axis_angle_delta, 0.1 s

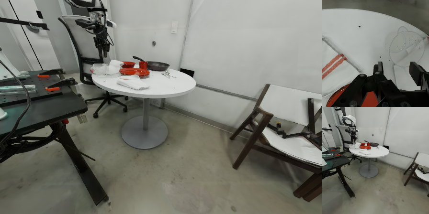R 444 71 151, -1 13 -99, -10 99 13, 48. Camera 93 -708 257, 69 50 -52, 63 -77 11

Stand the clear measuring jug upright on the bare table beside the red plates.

position: -0.6 0.0 -2.5; gripper: 4.9
